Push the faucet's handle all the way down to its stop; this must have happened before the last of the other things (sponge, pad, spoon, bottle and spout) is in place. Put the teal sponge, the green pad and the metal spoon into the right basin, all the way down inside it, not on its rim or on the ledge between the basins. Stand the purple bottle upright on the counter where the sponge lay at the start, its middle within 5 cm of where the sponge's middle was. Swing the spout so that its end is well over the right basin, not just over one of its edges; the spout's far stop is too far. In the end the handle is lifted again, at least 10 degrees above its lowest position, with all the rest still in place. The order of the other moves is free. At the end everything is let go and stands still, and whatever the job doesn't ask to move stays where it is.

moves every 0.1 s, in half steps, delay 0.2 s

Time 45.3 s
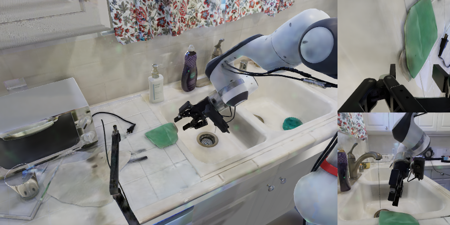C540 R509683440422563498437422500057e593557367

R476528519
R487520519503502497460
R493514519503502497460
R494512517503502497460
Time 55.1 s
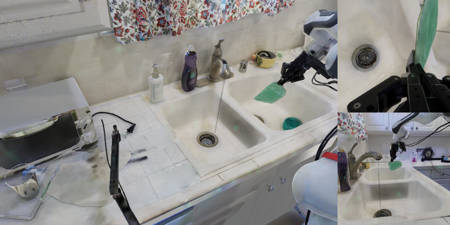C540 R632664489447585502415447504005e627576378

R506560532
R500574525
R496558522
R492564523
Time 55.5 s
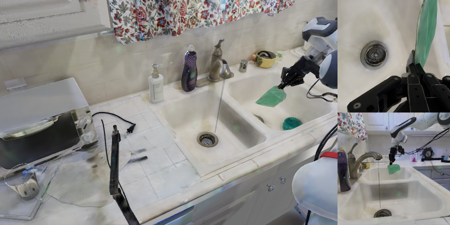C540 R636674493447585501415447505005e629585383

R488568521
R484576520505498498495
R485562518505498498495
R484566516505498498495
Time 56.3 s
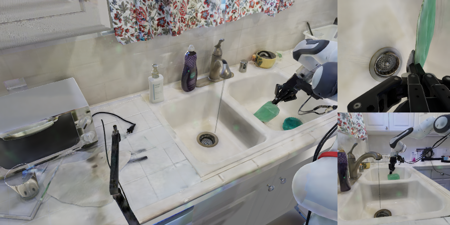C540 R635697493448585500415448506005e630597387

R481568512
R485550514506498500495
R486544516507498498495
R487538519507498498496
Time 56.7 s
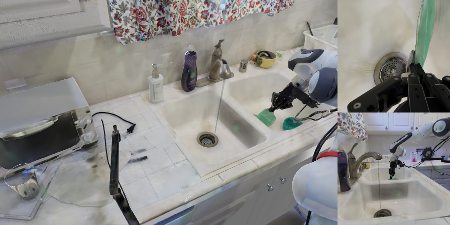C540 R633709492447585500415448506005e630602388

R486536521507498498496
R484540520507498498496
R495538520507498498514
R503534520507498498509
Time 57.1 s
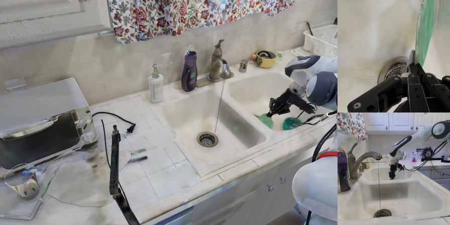C540 R632717491448585500415448506005e630606389

R512530521506498500521
R516530521506498500512
R514520520504498499510
R513516517504498499514
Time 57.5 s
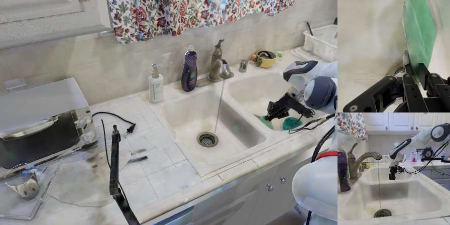C540 R634722492448585501415448506026e631611390

R509512516504498499513
R508510513504496499512
R504504512
R504504512
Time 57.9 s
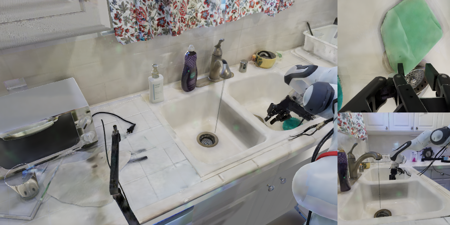C540 R636726492448585502415448506040e632615390

R504504512
R505504510
R507506511
R505502510
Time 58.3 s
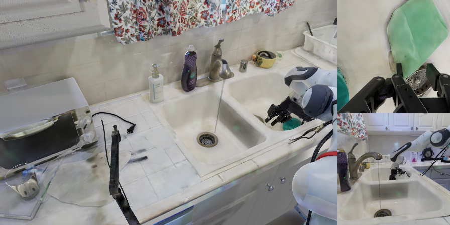C540 R637728492448586502415448506040e632618390

R500498511
R498494512
R496490511
R494490511
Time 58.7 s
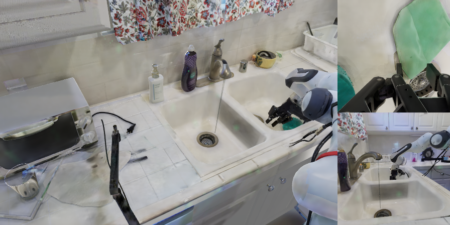C540 R638729492448585502415448506040e632620390

R495490509
R493492508
R494494506
R494498504
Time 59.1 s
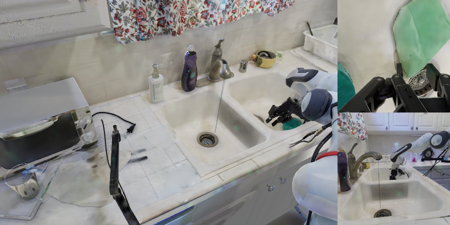C540 R638728493448585502415448504040e632621390

hold
hold
hold
hold
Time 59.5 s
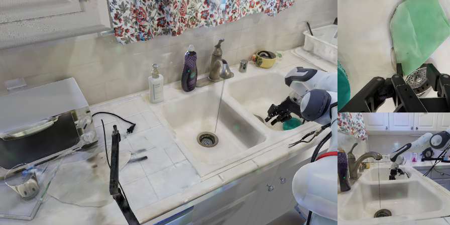C540 R637728494448585502415448503040e632621390

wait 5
R520466509500498494500
R540432518501494485500
R529398508501490473500
R517406500500490475500
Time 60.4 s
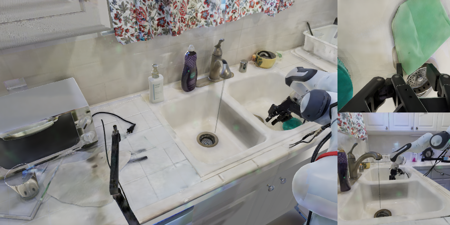C540 R641724495451587503413451501040e631618390

R491388478499488468500
R476378453497486461500
R465364432498486453500
R455352412498486451500
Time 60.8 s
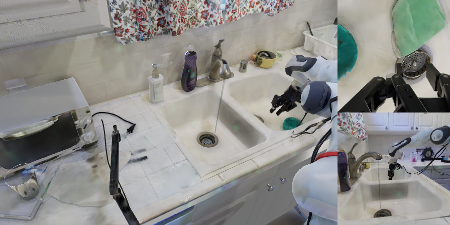C540 R642711498462592502408462494040e627606390

R462390415498490463500
R461394401498490463500
R451406392500488464500
R437406384501482460500
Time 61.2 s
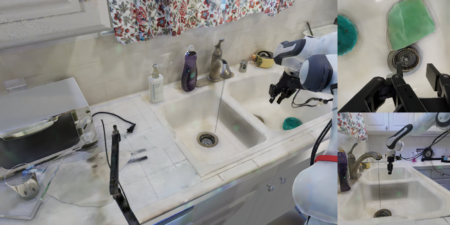C540 R636690493484599500402484485040e615580384

R417420386505478474500
R410436388506476489500
R418454390504474499500
R447474409504478501500
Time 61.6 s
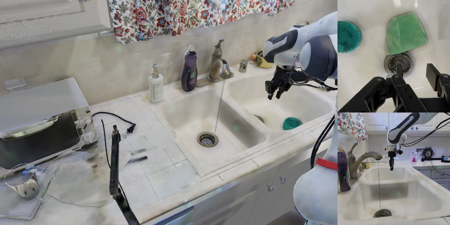C540 R624678483496600501403496474040e608565375

R445484415506476502500
R434492417507474505500
R417494416507472505500
R429494426505478504500
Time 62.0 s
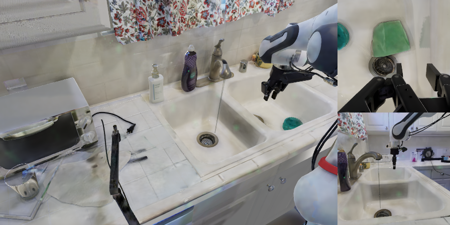C540 R618675476494600501406495465040e605557368

R427490425507478505505
R425488425506476506505
R416488419508472507500
R428490428508478507500
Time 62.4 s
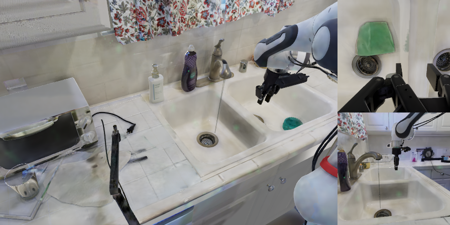C540 R606674468491600502412493453045e603552361

R426490427508478507500
R423492424508476507500
R416492419508474507500
R430494428506478506500
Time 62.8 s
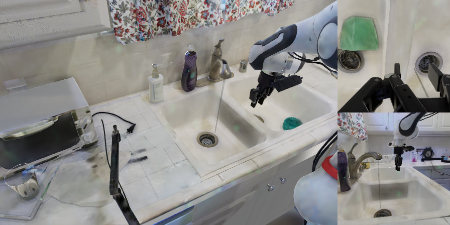C540 R597673462488599502417492445045e602549356

R428492428506478506500
R426492427508476507500
R419492424508474507500
R433494432507480505500
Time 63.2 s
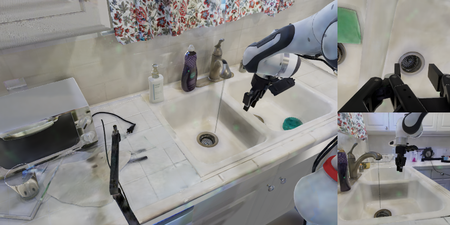C540 R587672455484599502425490435045e600546351

R431496431507478505500
R429496432509476505500
R420496427508474507500
R435498437509480505500
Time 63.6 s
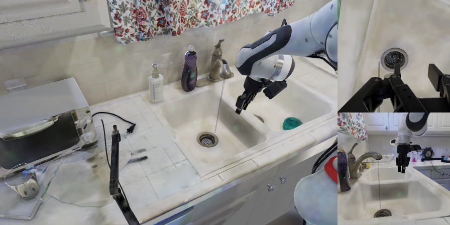C540 R576671449481598502433488427045e598544346

R436498435509480505500
R432498434509478505500
R425498431509474505500
R439500440508478503500
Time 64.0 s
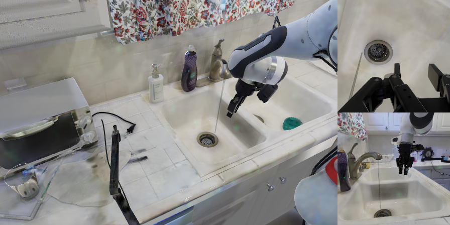C540 R563670442476597501443487419045e596542342

R437500439508478503500
R435502439509478503500
R425502435509476505500
R442504443509480503500
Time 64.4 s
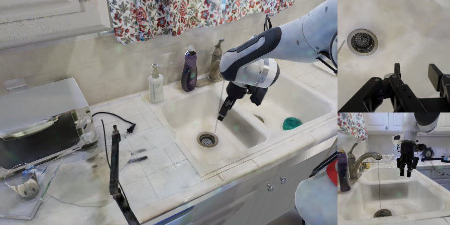C540 R552669437474596500453487412045e594542339

R442502443509480503500
R440502443509478503500
R430502439509474505500
R445504446508480503500
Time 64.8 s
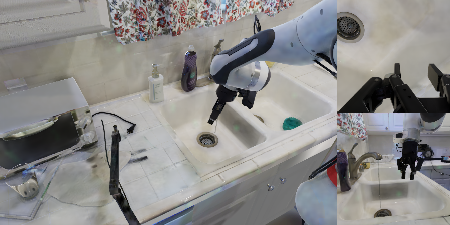C540 R542669432471596499462488408045e592541338

R443504446508480503500
R441506445509478503500
R432506442509476505500
R446506449509480505500
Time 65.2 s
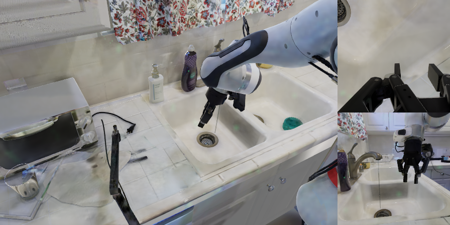C540 R531668427468595497473489404045e590541337

R446508449508480503500
R442508448509478503500
R432508446509476505500
R444508455507480505500
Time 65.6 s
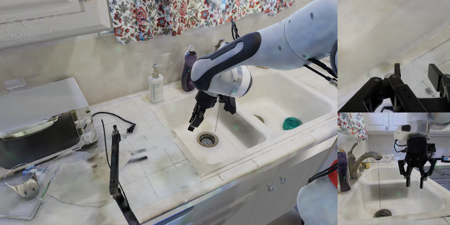C540 R520667421466594496485490402045e588541336

R441510456507480505505
R436510458507478505505
R422510455508476507500
R434512464506480506500
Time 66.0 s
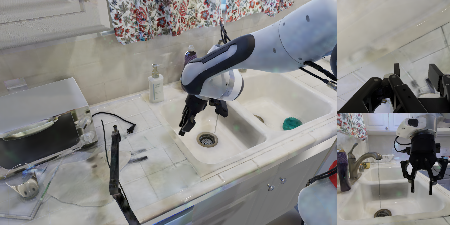C540 R510666415464593494496492400050e587541335

R432512463506480506500
R431512463506478506500
R423512460508476507500
R434512466506480506500
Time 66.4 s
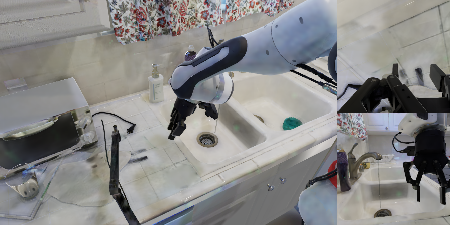C540 R498666409462592491509494401050e584542337

R439512468506482506500
R450512474505484504500
R456512476505486504500
R461512478505488504500
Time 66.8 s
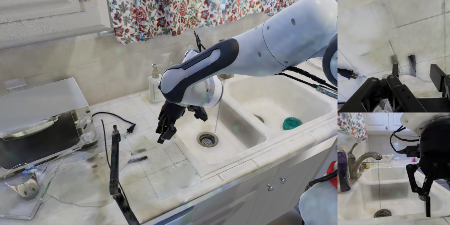C540 R489666405461591489517496402050e583543339

R469514480506488502500
R476514483506490502500
R480514484506492502500
R483514488506492500500
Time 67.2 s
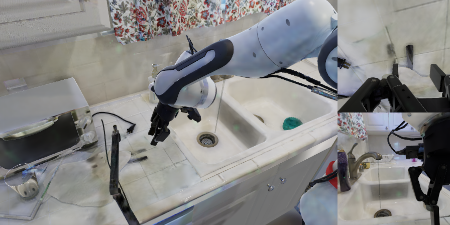C540 R484666403459590487522496403050e581544340

R484512486506492500500
R482512485506492500500
R488512487506494500500
R493514491506494500500
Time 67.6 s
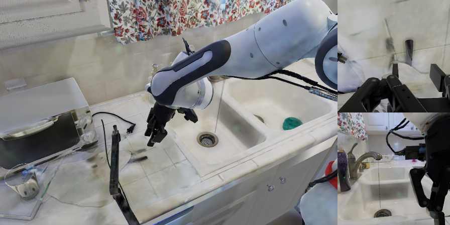C540 R481665402459590486525497403050e581544341

R500514494505496498500
R502514494505496498500
R502514494
R505514493
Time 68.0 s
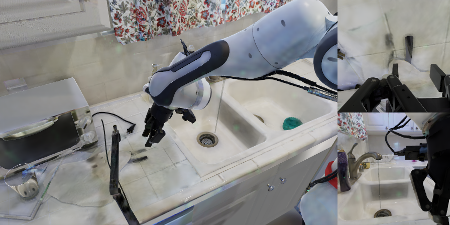C540 R479665401459590486526498404050e580545342

R505512493
R505510493
R508508494
R508504496
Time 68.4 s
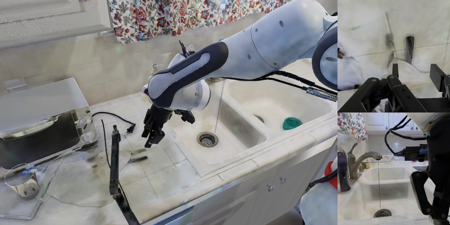C540 R479667401459590487528499404050e580545342

R507502498
R506498500
R504496499
R504496499
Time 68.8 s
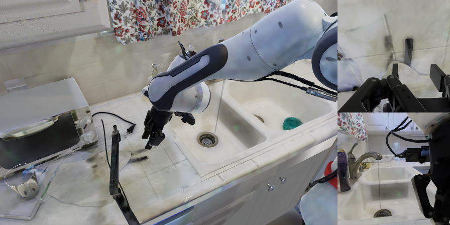C540 R479668400460591487528499404050e580545342

R504496499
R504496499
R503496499
R503496499
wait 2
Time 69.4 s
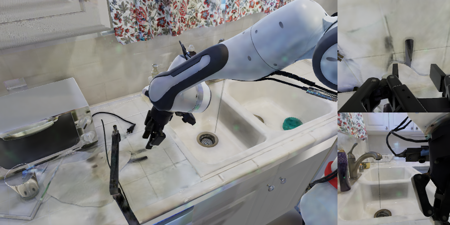C540 R480667401460591488528500404050e580545342

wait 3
R486528497499498502500
R474556495499492502500
R470566496499492502500
R463578497499490502500
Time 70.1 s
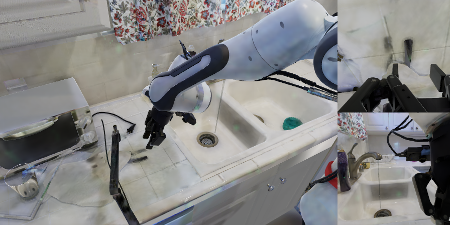C540 R480669399460591487528499404050e579546344

R457580502499492502500
R454568503501492503500
R455558507501494504500
R461546509
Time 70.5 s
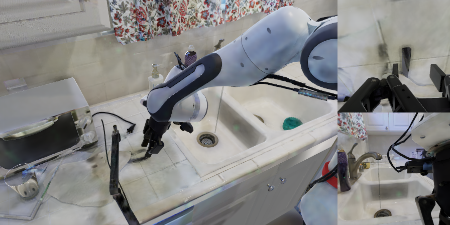C540 R477678398461591486531499405050e577549348

R466538511
R470530513
R473526511
R474522512501498503492
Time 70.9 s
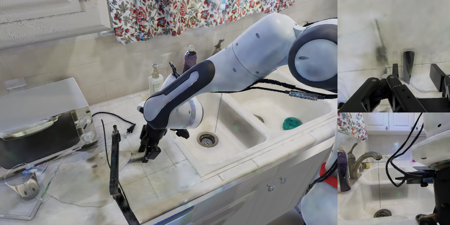C540 R475683397461591485531498405050e575552353

R476520513502498501492
R478520513502498501488
R479520512502498501493
R481518512501500503460
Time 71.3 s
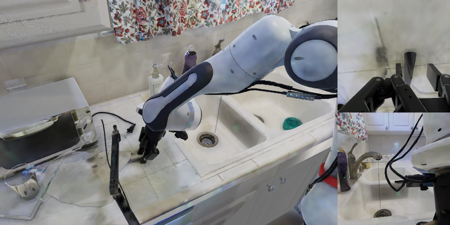C540 R474684397461591485532499405040e574553354

R481516512501500503465
R483514513499500502468
R483514513499500502478
R483514511500500500488
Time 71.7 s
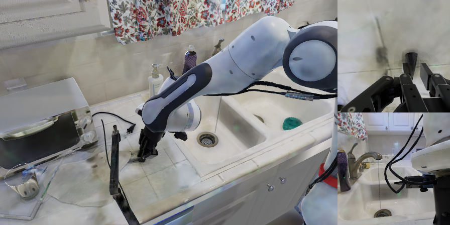C540 R474685397460591486532499405013e573553354

R486514510
R489512507
R495512502
R501512498
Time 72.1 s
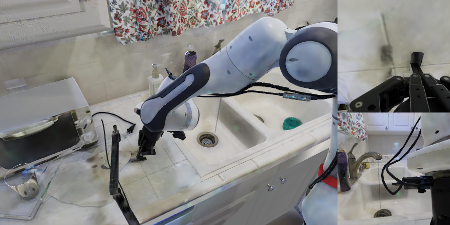C540 R471685398460590486532500405000e572554355

R503512497
R506512496
R506512496
R506512496
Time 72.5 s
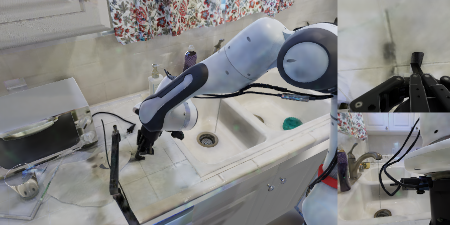C540 R471685399460590486532500405000e572554355

R520480503
R533450509
R557426520
R575404527
R566416517
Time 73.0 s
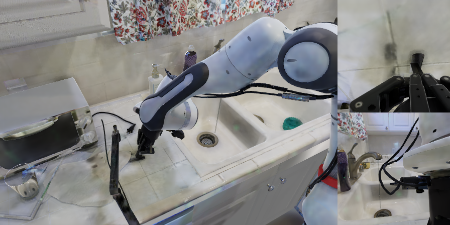C540 R472683401460591486531499405000e573553354

R547438498
R530464481
R519480471
R516484472
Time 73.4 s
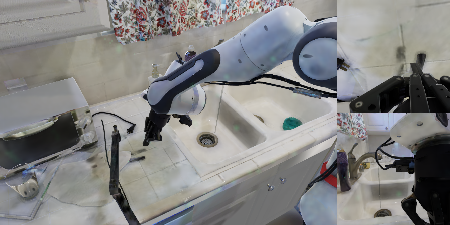C540 R478675406460591487531500405000e577550351

R517484476
R517482483
R514484490
R510490497
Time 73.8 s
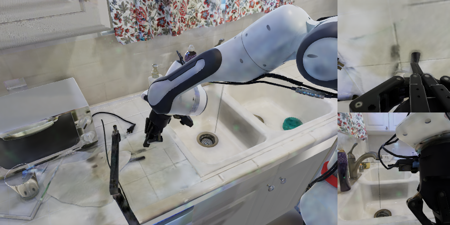C540 R479674403460591486532499405000e578548349

R503496499
hold
R496504501
R495504502
